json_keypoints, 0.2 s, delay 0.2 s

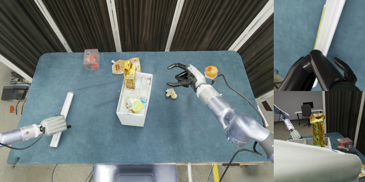R 507 -145 322, 13 98 -12, 99 -14 -8, 70, tips -27 91 121, -44 149 130, -36 79 73, -54 75 74, -70 76 61. L 349 402 47, 0 38 -93, 15 -92 -38, 57, tips 20 93 119, 40 142 134, 40 84 70, 54 79 61, 67 79 52. Camera 203 -17 854, 40 1 -91, 1 -100 0
{"right": {"points": [491.5, -263.1, 335.6, 462.9, -138.6, 325.1, 551.7, -151.3, 318.1], "thumb": [-26.7, 91.3, 121.0], "index": [-44.4, 149.0, 130.5], "middle": [-36.1, 79.4, 73.1], "ring": [-54.4, 75.3, 74.2], "little": [-69.7, 76.1, 61.2]}, "left": {"points": [349.2, 356.4, 158.5, 354.6, 366.5, 33.0, 343.3, 437.2, 62.0], "thumb": [20.3, 92.6, 119.0], "index": [39.9, 142.2, 134.1], "middle": [40.4, 84.0, 70.0], "ring": [54.1, 79.3, 61.4], "little": [67.3, 79.3, 52.2]}}

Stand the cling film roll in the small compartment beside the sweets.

{"right": {"points": [491.4, -263.0, 335.2, 459.7, -138.0, 325.0, 554.6, -151.6, 317.6], "thumb": [-26.6, 91.5, 120.9], "index": [-44.4, 148.8, 130.5]}, "left": {"points": [347.5, 360.9, 148.4, 352.2, 371.6, 23.2, 341.1, 440.3, 51.1]}}
